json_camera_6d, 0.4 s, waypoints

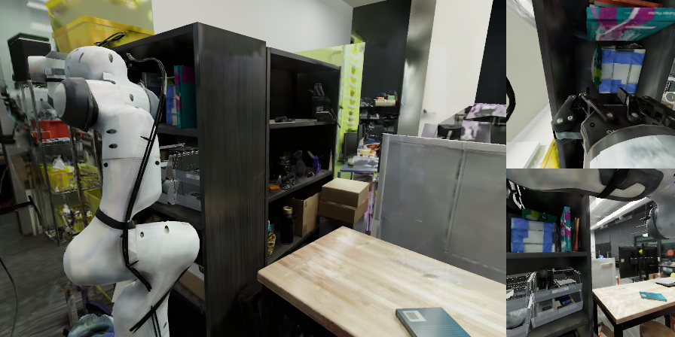R -468 -364 1092, 69 -15 71, -2 97 22, 70. Camera 580, 0 -97 -23
{"arm": {"position": [-0.468, -0.364, 1.092], "rotation": [0.721, 0.166, -0.673, -0.016, 0.975, 0.223], "gripper": 0.070}}

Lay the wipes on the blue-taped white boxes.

{"arm": {"position": [-0.464, -0.362, 1.085], "rotation": [0.718, 0.161, -0.678, -0.002, 0.973, 0.229], "gripper": 0.070}}
